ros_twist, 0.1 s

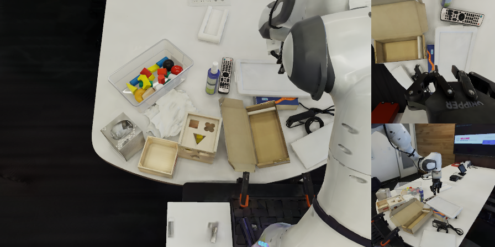R 629 -85 215, -1 -2 -100, 100 -4 -1, 45. Camera -10 293 1008, 45 -2 -89, -1 -100 1

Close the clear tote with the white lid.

twist: {linear: {x: 0.000, y: 0.000, z: 0.000}, angular: {x: 0.00, y: 0.00, z: 0.00}}
gripper: {position: 0.044}
